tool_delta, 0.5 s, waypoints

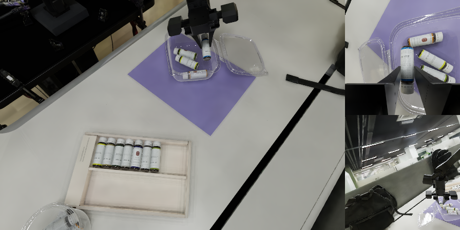R 100 458 467, 28 93 -26, -96 29 1, 19. Camera 544, 0 89 45, 100 0 0

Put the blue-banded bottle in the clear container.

R493507528501499502481
